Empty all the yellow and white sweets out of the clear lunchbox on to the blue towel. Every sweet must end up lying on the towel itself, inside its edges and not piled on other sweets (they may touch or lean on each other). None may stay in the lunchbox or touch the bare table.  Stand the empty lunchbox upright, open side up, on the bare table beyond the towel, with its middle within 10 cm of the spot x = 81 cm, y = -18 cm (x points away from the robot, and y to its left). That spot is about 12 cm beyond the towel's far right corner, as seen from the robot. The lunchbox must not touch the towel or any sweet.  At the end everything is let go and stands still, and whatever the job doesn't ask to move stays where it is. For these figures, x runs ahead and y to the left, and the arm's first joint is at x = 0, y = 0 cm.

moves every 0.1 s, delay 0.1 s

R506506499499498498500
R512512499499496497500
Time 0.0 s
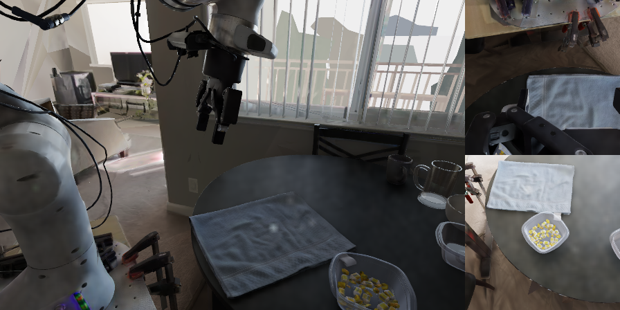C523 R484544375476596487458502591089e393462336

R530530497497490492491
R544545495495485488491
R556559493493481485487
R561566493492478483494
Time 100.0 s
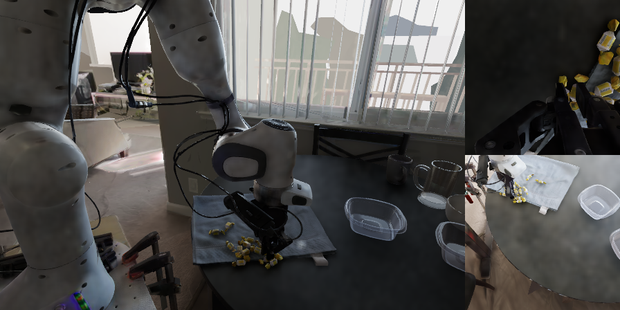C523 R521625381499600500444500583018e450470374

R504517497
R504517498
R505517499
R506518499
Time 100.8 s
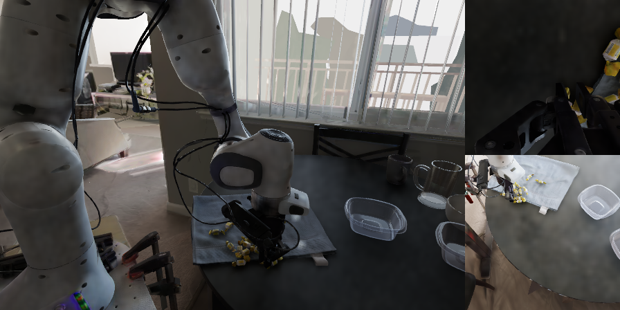C523 R519630380499600500444500583018e454473376

R508518500
R508516500
R508513500
R508510500
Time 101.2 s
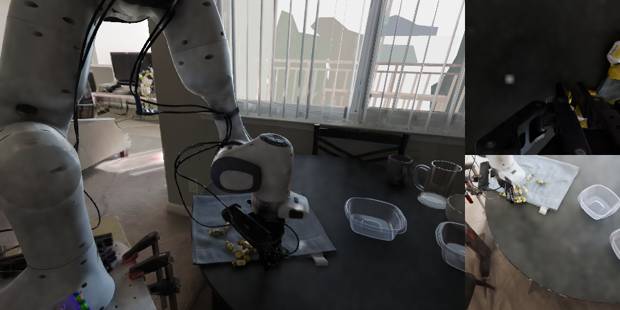C523 R520633380499600500444500583018e456474377

R507509500
R507508500
R507508500
R506508500
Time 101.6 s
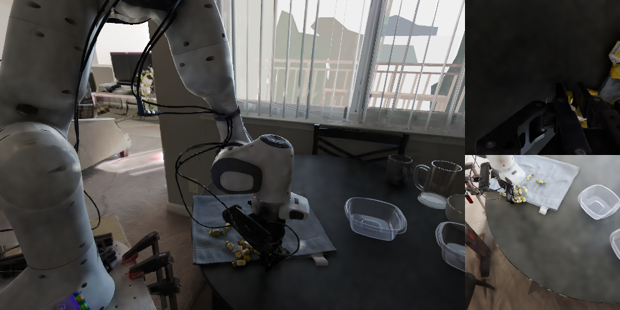C523 R520633380500600500445500583018e457475378

R504506500
R502504500
hold
hold
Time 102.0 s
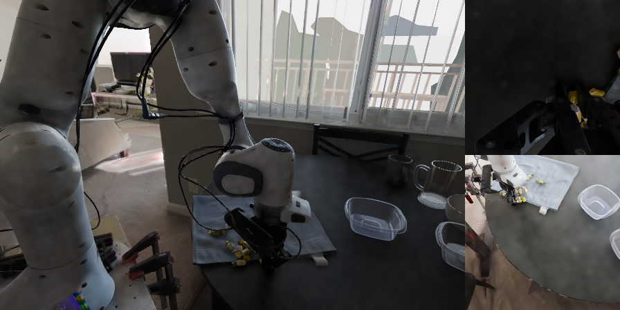C523 R521636380500600499445501583018e458477379

R500498501
R499498501
R499498501500500500483
R499498501500500500483
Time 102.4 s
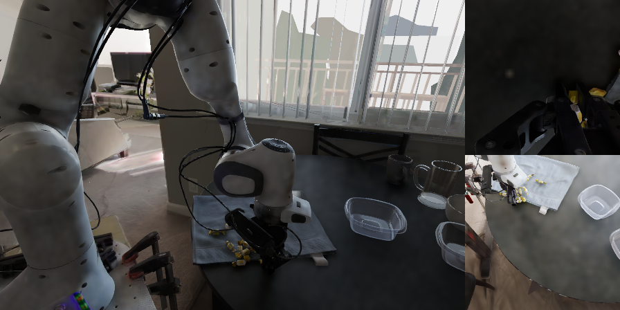C523 R522636380500600499445501583014e458477379

R499498501500500500486
R499498501500500500493
R499498500500501500493
R499498500500501500493
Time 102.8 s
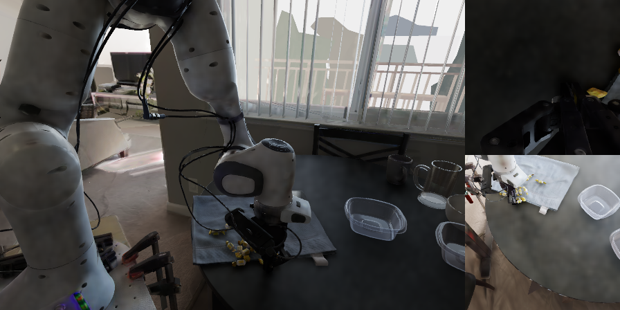C523 R522636380500600499445501583008e458477379

R499498499
R499498499
R499498499
R499498500
R500494498
R501490495
R502480494
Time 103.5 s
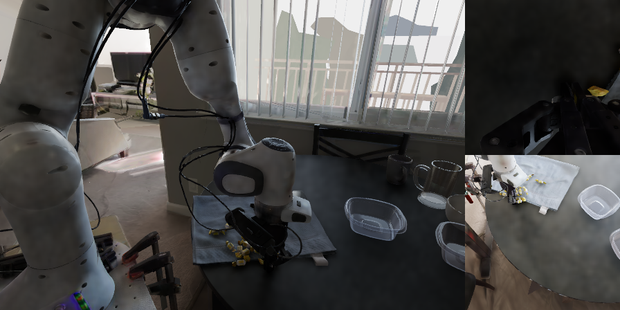C523 R523634379502600499445502584007e457476379

R500472494
R496470496
R493471498501499503493
R490480499501499503493
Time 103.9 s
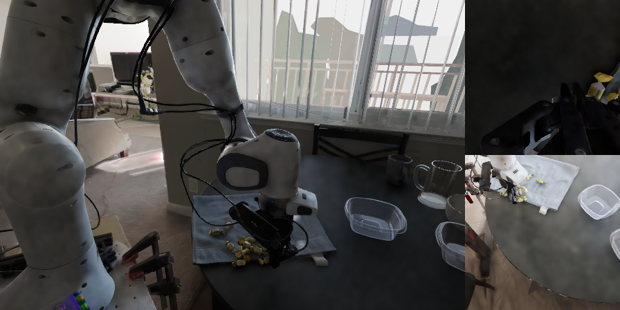C523 R525627378503600499446502584007e454473377

R490489499500499503493
R490496498500499503493
R491499498499499503493
R492500497499499503493
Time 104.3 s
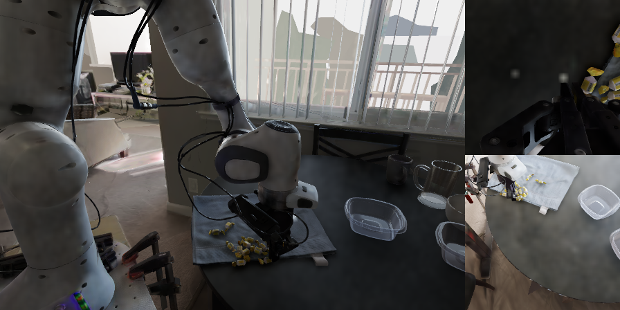C523 R524625379502600500446501584007e451471375

R493500498499499503493
R495499498
R497499499
hold
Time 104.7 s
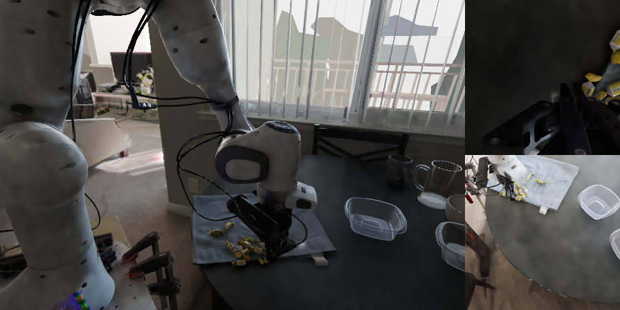C523 R523625378500600499445501584007e451470375

hold
hold
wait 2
R505500506500501500493
R509500513500503500493
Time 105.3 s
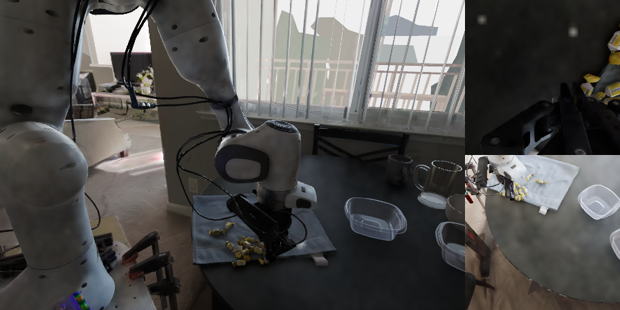C523 R523624378500600500446500584007e450470375

R520499532500507500493
R530499551500509500493
R540500567499512500493
R546504574498513500493
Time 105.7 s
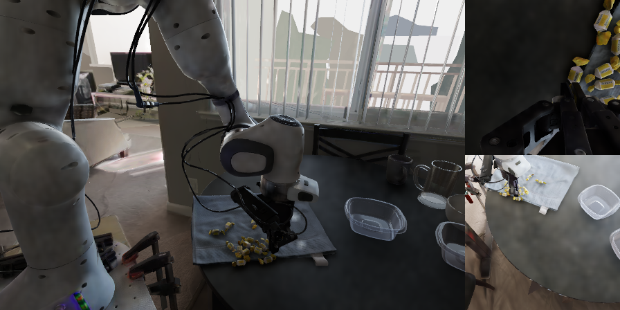C523 R527621389500600502453498588007e451471378

R549510574497514500493
R550515571497514500493
R541530554497510500493
R531543539497507500493
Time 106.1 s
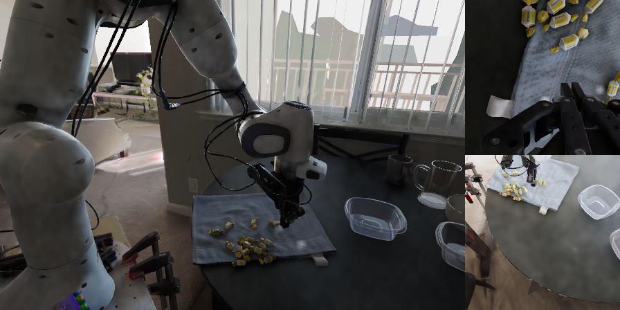C523 R539619409500600502465499594007e453477386

R520547522498504500493
R513544514499503501493
R510533510
R510522509
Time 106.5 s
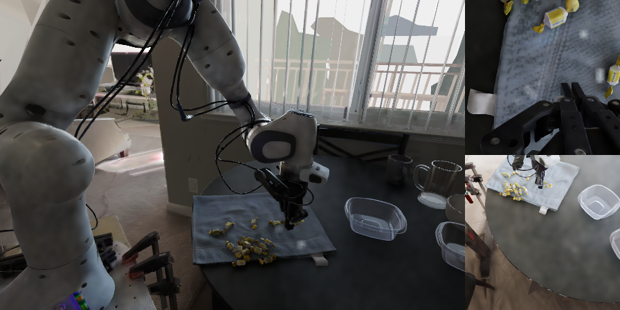C523 R542629412499600498468502595007e457484393

R509515510
R507512510
R505512511
R504512508
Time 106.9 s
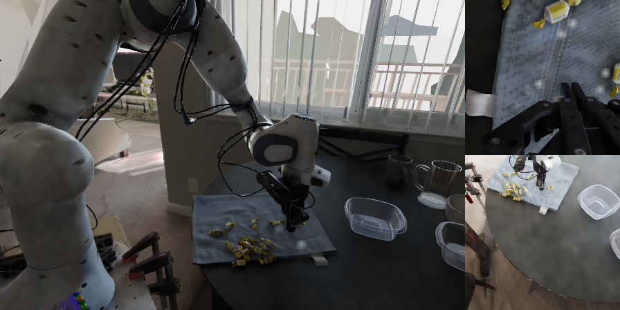C523 R543630413499600499469501595007e459486394

R504510505
R504507501
R503503500
R502499499
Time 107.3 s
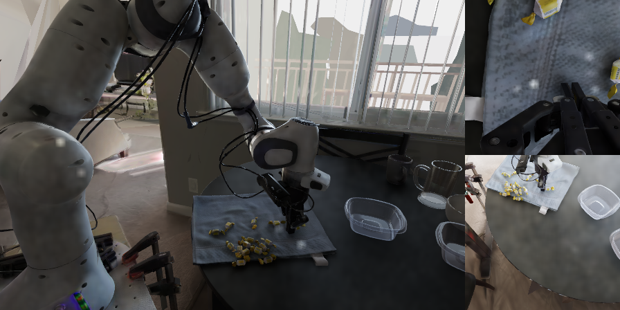C523 R544633414499600499470500595007e460489395

R500497499
R499497500
R498497500
R498497500
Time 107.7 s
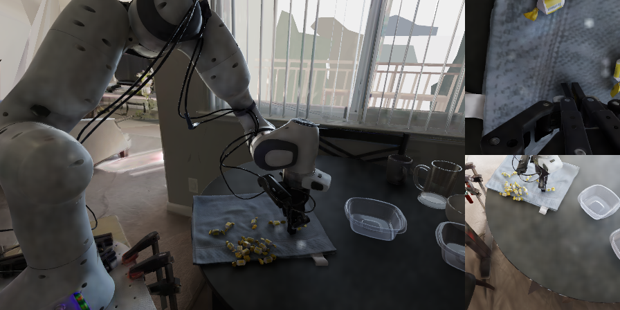C523 R544633414500600499469501595007e460489395

R498497500
R498497500
R498497500
R498497500
R498498499
R497499499
R497500498
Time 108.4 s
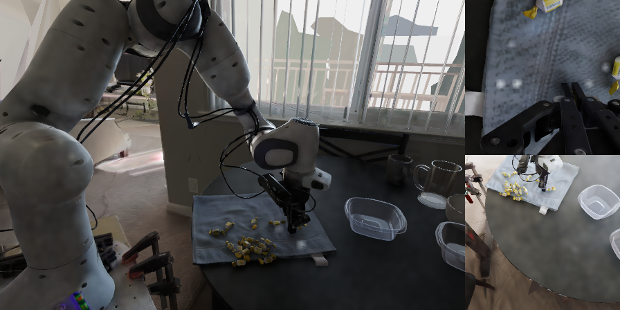C523 R545632415500600500469500595007e460489395

R497500498
R497500498
R498500499
hold
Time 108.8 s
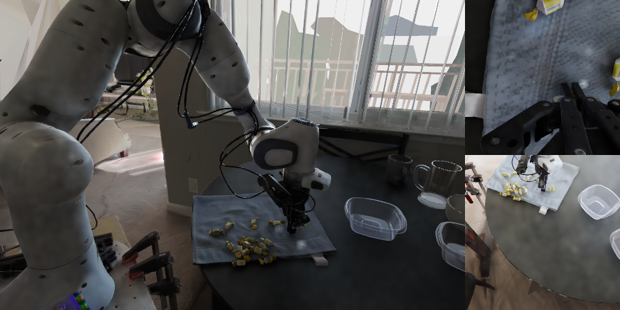C523 R544633414500600500469500595007e460488395

hold
hold
hold
R500500500500500500520
R500500500500500500520
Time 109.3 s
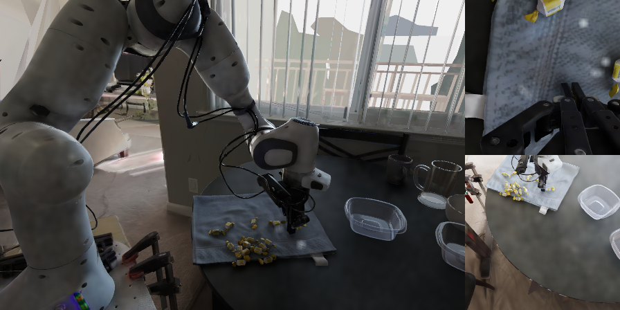C523 R544632414500600500469500595008e460488395

R500500500500500500518
R500500500500500500509
hold
hold
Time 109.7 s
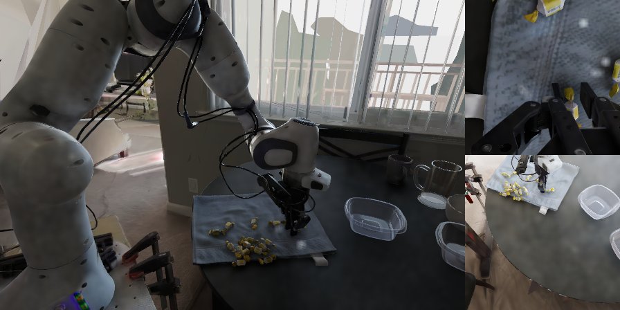C523 R544632414500600500469500595027e460487394

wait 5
R500491500
R500482500
R494468492500489500505
R487457482499478500505
R476463468498462501512
R467473459498452502508
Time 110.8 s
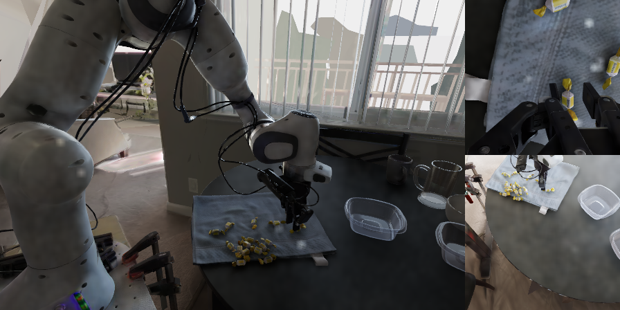C523 R544624412502600501453500588035e457482390

R462484453498446502514
R463492451499443501508
R466494452499441500516
R467495453500441499511
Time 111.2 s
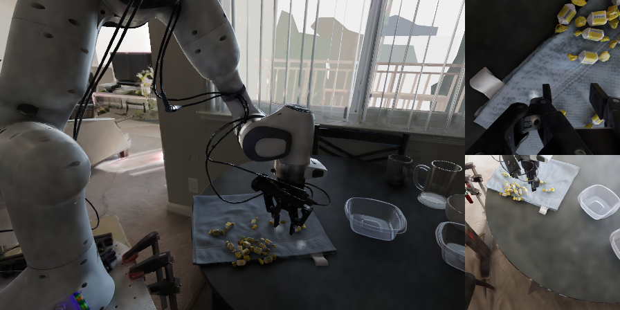C523 R533621399499600500413499550049e453474380

R471497458500445499514
R474500462501449498507
R482506473500463498506
R490512482500476498500
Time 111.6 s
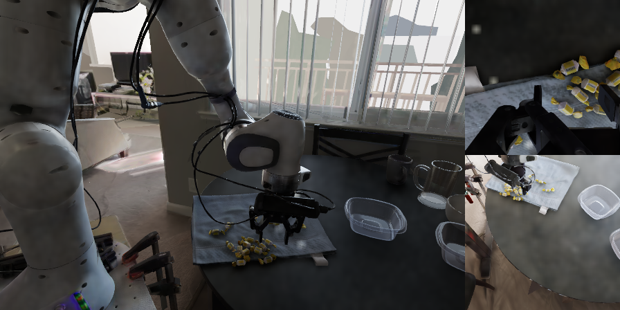C523 R524622387498600500400498500063e451470373

R497510491499487498500
R502507497499493498500
R505504498499497498500
R507503498
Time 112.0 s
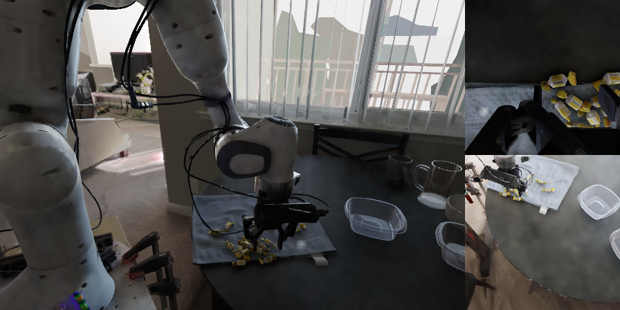C523 R521624386499600501401499490064e451469371

R507503497
R507503497
R506503497
R505503498
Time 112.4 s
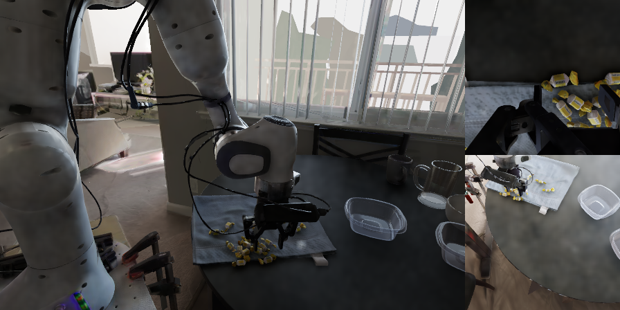C523 R522624386500600501401500489064e451469371

R504503499
R503502500
R503501501
R503500502
